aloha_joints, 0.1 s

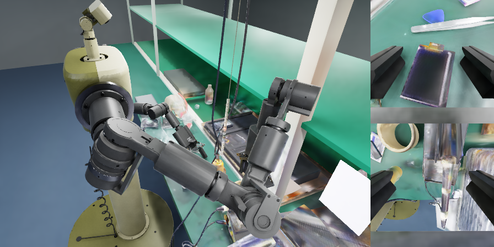R joints -30 52 70 -97 64 140 34, 394 -423 251, -2 0 -100, -3 -100 0, 78. L joints -92 -97 150 -99 0 58 3, 399 -56 17, 35 -66 -67, -88 -47 0, 66. Camera 6 -803 828, 31 76 -56, 93 -38 0
[-1.604, -1.695, 2.619, -1.725, 0.000, 1.011, 0.048, 0.85, -0.516, 0.905, 1.224, -1.694, 1.119, 2.446, 0.593, 1.00]

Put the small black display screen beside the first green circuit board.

[-1.612, -1.710, 2.622, -1.793, 0.003, 1.094, 0.041, 0.88, -0.516, 0.905, 1.224, -1.694, 1.119, 2.446, 0.593, 1.00]
